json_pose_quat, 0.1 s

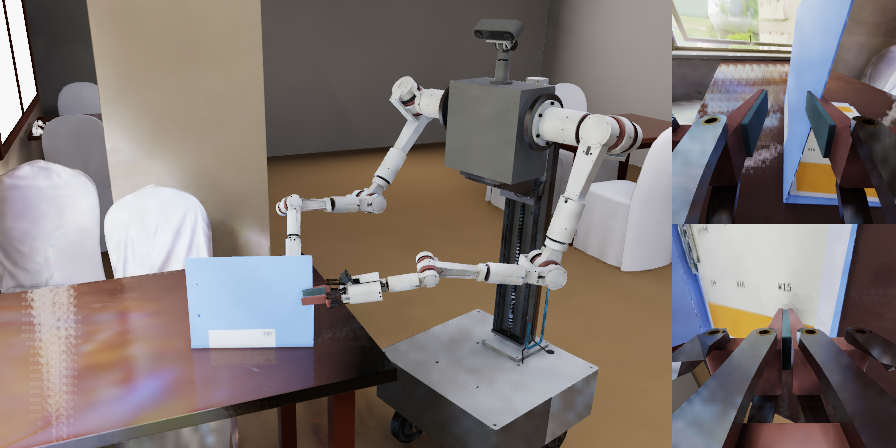R 712 -165 24, 34 47 -81, -47 -66 -58, 0. L 794 35 154, 80 -59 -16, -58 -81 7, 35. Base. Camera 1574 1204 864, -56 -75 -34, -80 60 0
{"right": {"position": [0.712, -0.165, 0.024], "rotation": [0.289, -0.907, 0.291, -0.096], "gripper": 0.000}, "left": {"position": [0.794, 0.035, 0.154], "rotation": [0.223, 0.729, -0.213, 0.610], "gripper": 0.035}, "base": [0.000, 0.000, 0.000]}

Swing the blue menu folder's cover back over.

{"left": {"position": [0.800, 0.043, 0.151], "rotation": [0.250, 0.739, -0.182, 0.599], "gripper": 0.034}, "base": [0.000, 0.000, 0.001]}
